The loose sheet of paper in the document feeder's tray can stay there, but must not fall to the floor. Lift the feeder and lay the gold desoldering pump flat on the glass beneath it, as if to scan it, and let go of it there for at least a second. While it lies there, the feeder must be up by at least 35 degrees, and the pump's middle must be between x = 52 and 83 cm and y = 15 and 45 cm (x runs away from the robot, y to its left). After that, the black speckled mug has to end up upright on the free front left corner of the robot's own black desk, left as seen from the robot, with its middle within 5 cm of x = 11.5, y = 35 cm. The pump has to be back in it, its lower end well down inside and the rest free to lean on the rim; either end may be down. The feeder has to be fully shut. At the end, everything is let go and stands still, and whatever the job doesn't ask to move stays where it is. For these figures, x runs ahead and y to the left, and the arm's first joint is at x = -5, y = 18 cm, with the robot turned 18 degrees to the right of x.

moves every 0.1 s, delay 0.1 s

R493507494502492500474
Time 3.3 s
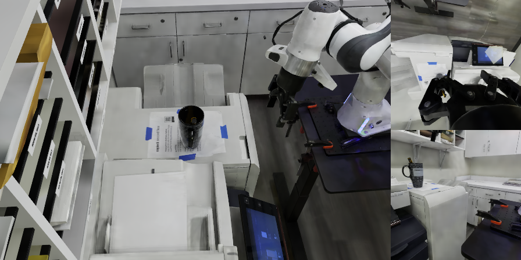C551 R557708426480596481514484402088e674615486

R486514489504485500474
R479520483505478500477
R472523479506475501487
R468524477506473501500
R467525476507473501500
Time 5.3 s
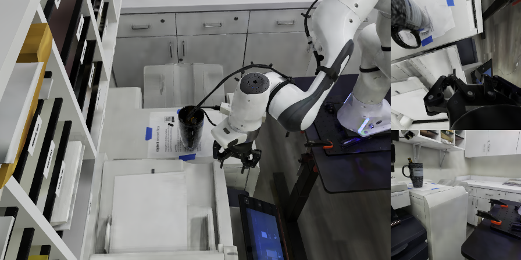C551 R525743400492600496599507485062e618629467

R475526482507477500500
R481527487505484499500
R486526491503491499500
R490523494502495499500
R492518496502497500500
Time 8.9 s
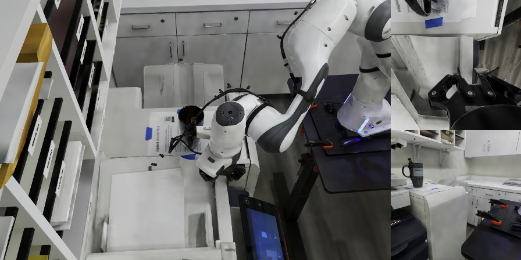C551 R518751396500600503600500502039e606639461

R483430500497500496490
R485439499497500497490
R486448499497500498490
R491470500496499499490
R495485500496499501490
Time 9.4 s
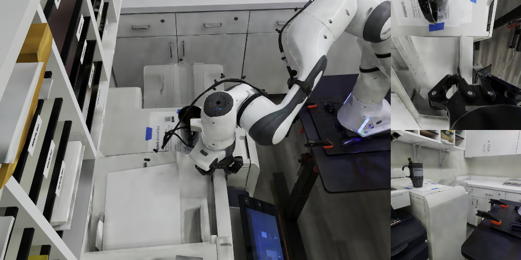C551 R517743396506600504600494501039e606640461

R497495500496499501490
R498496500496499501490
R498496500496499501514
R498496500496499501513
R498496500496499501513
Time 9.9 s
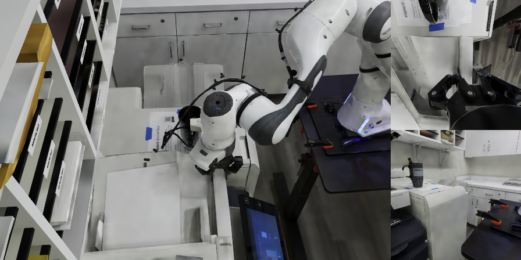C551 R516743396506600503600494501044e606640461

R500497501496499500508
R504498502
R504498502
R504498502
R504498502
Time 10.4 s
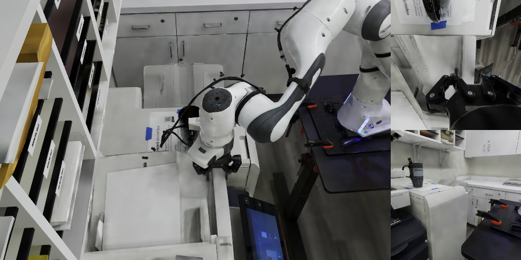C551 R515742396505600500600495502052e605640462

R504498501
R505499499
R504500498
R502496498500500507536
R499491499500500516536
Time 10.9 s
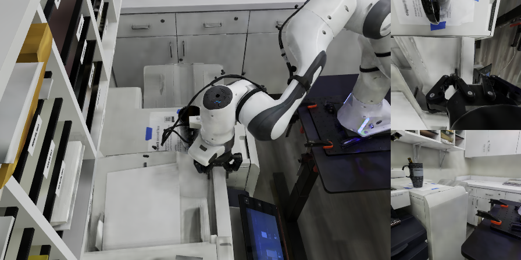C551 R516742396504600499600496503054e608637463

R500489502501501522534
R503489506502502526524
R507491508503502527515
R508494510503502528506
R508496510502502528500
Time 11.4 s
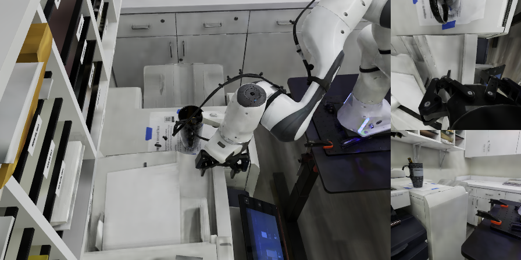C551 R514739395474597498596526503088e616630465

R508498508501502528500
R507501506500502527500
R507503504499502526500
R504501502498502518500
R502501500498502517500
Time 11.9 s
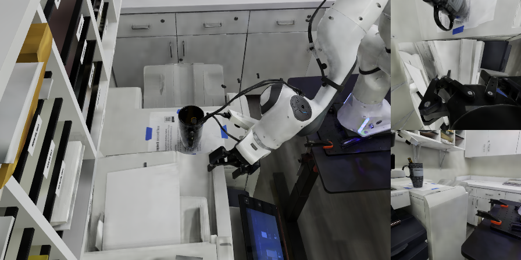C551 R518741398443582498582557503088e624626464

R497500499499502518500
R495500498499502519500
R495499496499501513500
R493497496499501509500
R490495497500502506500
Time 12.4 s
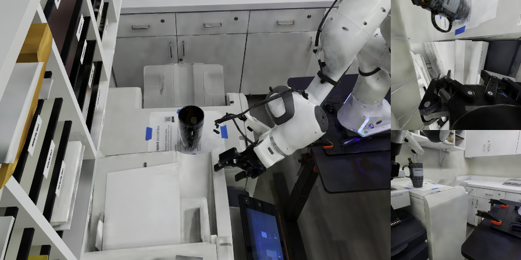C551 R520743398432574497574568502088e626625462

R488494497500502505500
R488494497500501505500
R489494497501501505500
R489494496501501504500
R490496496501501503500
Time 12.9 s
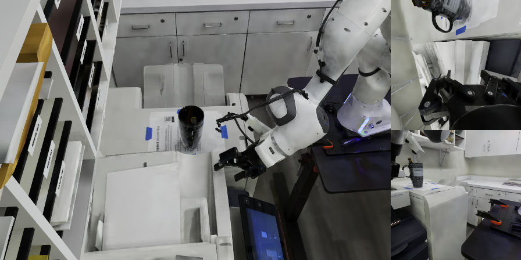C551 R519742398431572498572569502088e626625462

R493498497
R495502498
R497504500
R498504500
R499502500
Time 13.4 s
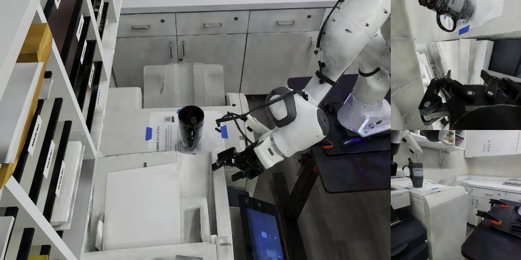C551 R517741397429571499571571502088e626626461

hold
hold
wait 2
R498509500500500503500
R495518500499500506500
R485520500499500507500
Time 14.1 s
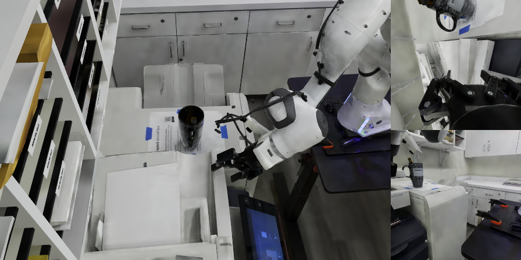C551 R516742397427569498569573502088e625627460

R476519499500501506500
R473510497500501504500
R474502495500500503500
R482494496
R488489497
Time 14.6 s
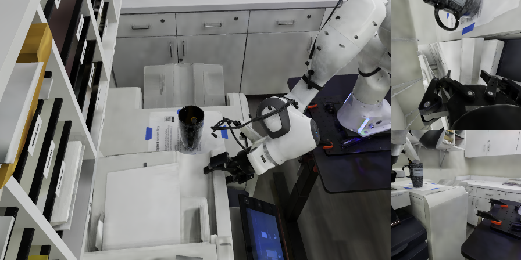C551 R509746397424564499564576501088e621630456

R491477499500499502500
R492466500500499502500
R491452501500499504500
R486435501500499505500
R481418501500499508500
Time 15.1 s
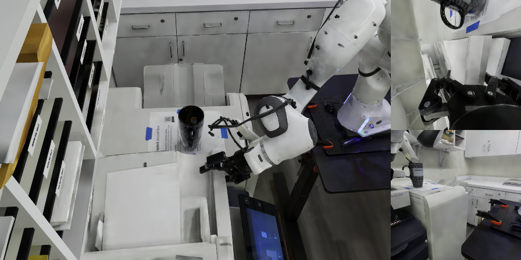C551 R507742396423564499564577502088e622630457

R481421501499499508500
R483430501499500508500
R479426501499500508500
R475419501499500509500
R476425501499500508500
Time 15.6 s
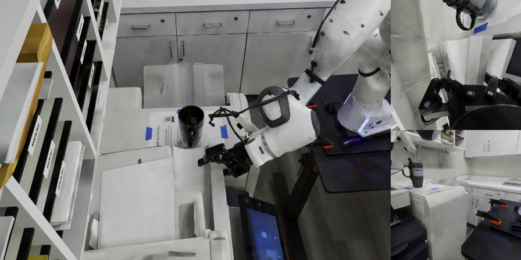C551 R505730396421561498561579502088e625627460

R471417501499500510500
R474428501500500509500
R469422501500500509500
R472432501500500508500
R467424501500500509500
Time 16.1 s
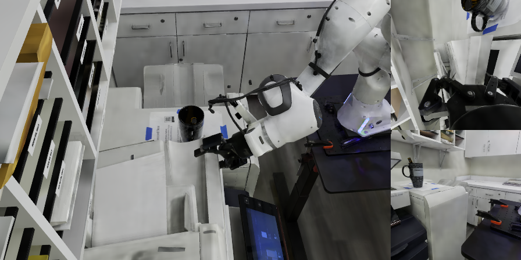C551 R501719396419558498558581502088e627625463

R470433501500501508500
R464426501500501509500
R468436501500501508500
R463429501500500509500
R457423501500500509500
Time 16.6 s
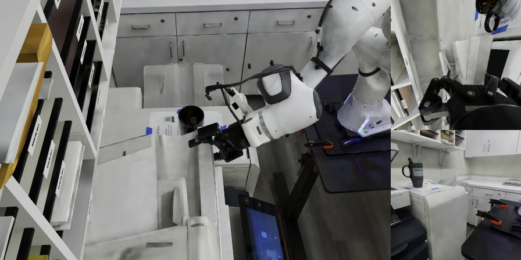C551 R497708396417555498555583501088e628624465

R460431501500500508500
R456428501500500509500
R452428501500500508500
R459439501500500507500
R454437501500500506500
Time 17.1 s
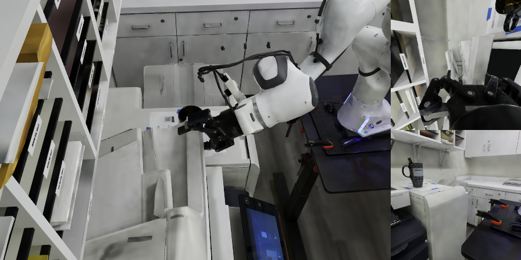C551 R489693396414551498551586501088e628624465

R450437501501500505500
R455445501501500505500
R450441501501500505500
R459453501501500505500
R466462501501500504500
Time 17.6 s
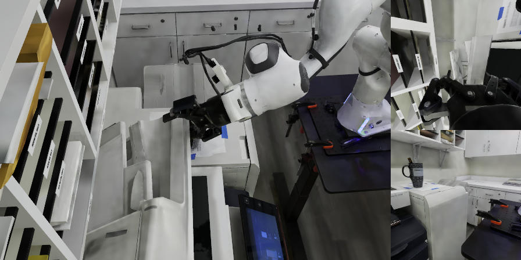C551 R479681396413550498550587501088e625625465

R481479501501500504500
R492490502500500504500
R498497502500499504500
R502501502500500503500
R504504502
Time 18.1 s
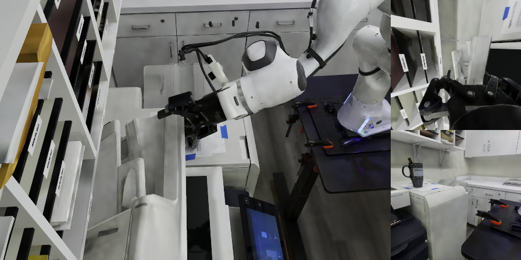C551 R478680396412547499547588501088e624625464

R507507503
R509509503
R511511503
R512511503
R513510503
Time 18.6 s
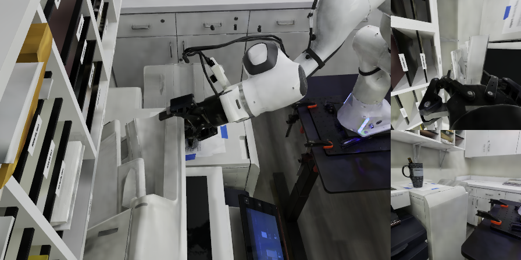C551 R479682395411546499546589501088e624625464

R514510504
R513508505
R511505506
R510502506
R509500506
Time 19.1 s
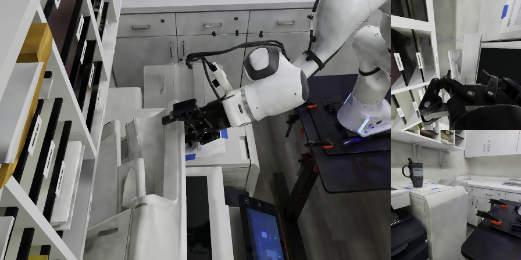C551 R480684395412547498547588501088e625625464

R509500506
R509500506
R508500505
R506500504
R504500502
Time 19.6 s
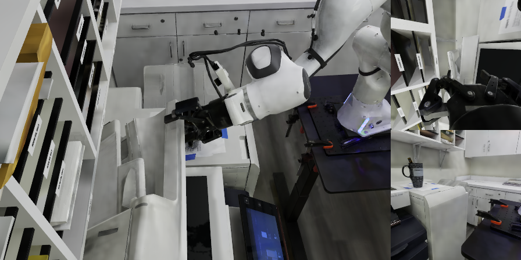C551 R482684396412547499547588501088e626624465

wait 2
R498501498
R498501498
R498500498
R498500498
R498500499
R498500499
R498500499
R498500499
R510497507499499498500
R521494516498499497500
R531491524497499495500
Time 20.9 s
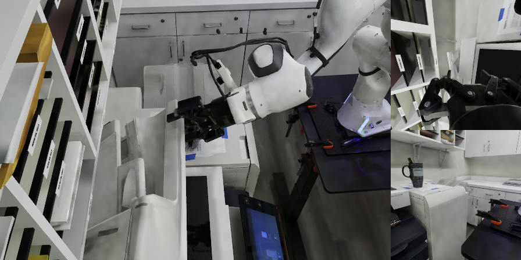C551 R484684397412547498547588501088e629623467

R539491533496498493500
R542492540495498491500
R541494541496498490500
R535500545494497486500
R529504547492496482500
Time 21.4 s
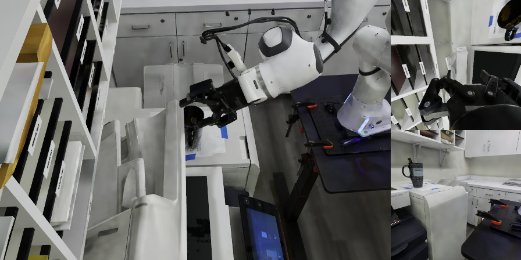C551 R494681409416555495555583495088e637618475

R521505536494496485500
R515507537494496486500
R512510538493495485500
R510509530494495487500
R508511533493495486500
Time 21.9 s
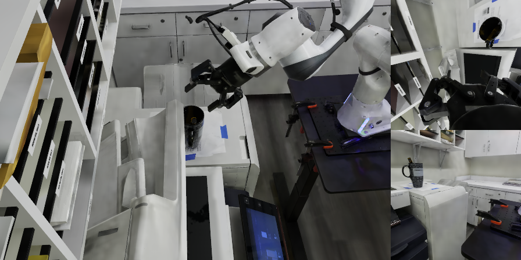C551 R497684425431571487572568488088e643616482

R509514534491494484500
R510521533490494481460
R511526532490494479460
R511530524489493479460
R508531518488493479469
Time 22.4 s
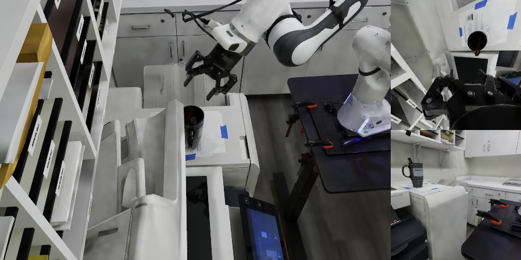C551 R499693438448582476585549482066e642616483

R503531510489493480479
R498530504490494483488
R494527500492494486500
R492518497495495491500
R492514498495496493500
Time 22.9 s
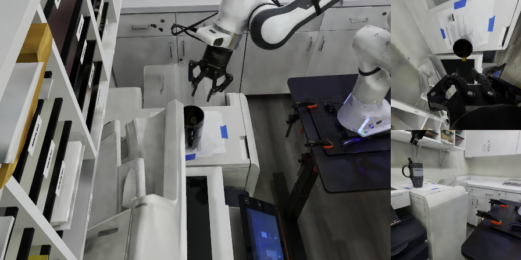C551 R502705443468588465595526481044e637617482

R493511498495496494500
R495510499495496494500
R495508500495496495500
R495507499495496496500
R495506498495496496500
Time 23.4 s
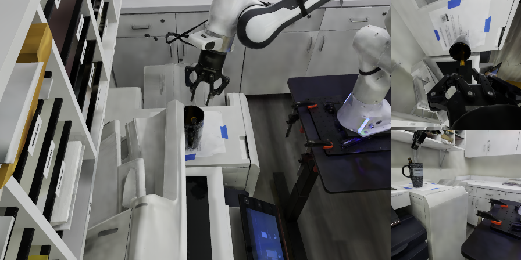C551 R502710444476589462596518481044e632619479

R495506498495496496500
R494506498495496496500
R494503497496496498500
R494500496496496499500
R495498495496497500500
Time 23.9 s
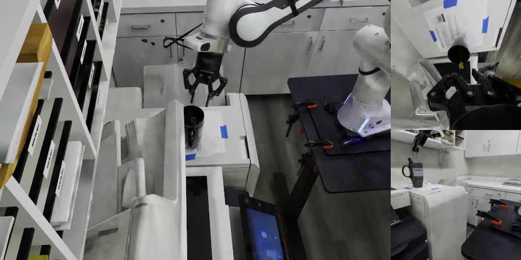C551 R502713445480589460597513481044e629620478

R495497495496497500500
R496496495497497501500
R496496495497497501500
R497497496498497501500
R498499497
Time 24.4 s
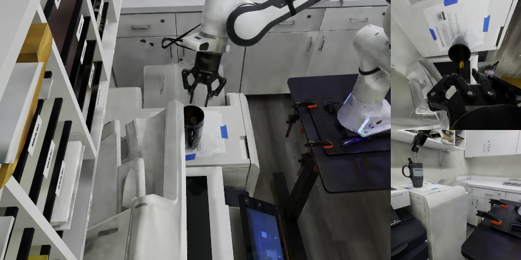C551 R501712445480588457598513483044e628621478

R498500498
R499501498
hold
hold
hold
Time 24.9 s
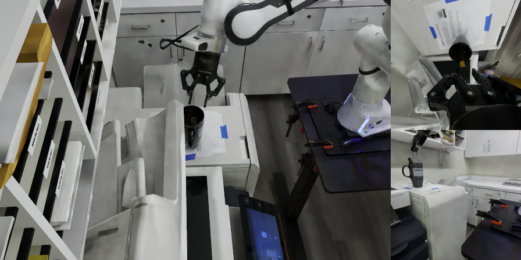C551 R500713444481588457598513484044e627621477

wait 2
R498511495
R496520491
R495523490
R493526491
R491523492
R491519493
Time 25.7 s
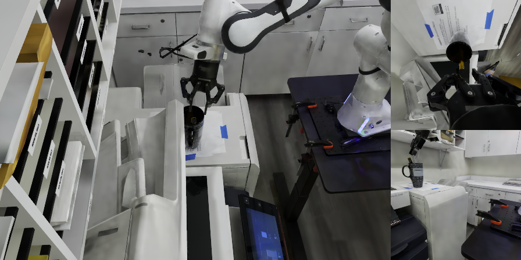C551 R500720440483588456598511484044e624623475

R491513495
R492510497
R492509498
R492509498
R493509497
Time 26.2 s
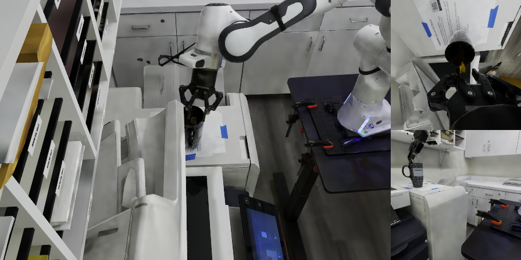C551 R499724438483588456598511484044e622625473

R493510497
R493509497
R493506499
R494503500
R494501501
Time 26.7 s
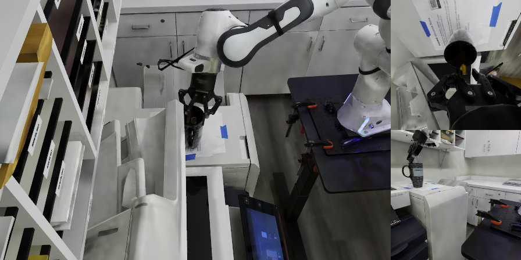C551 R499727437483588456598511485044e621625472

R494500501
R495500501
R496501501
R498501500
hold
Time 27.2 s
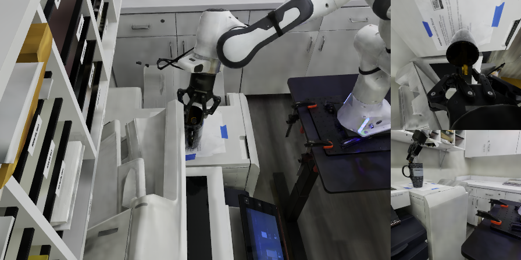C551 R497726437481588457598513484044e620626472

hold
hold
hold
R501501501499499500460
R501501501499499500460
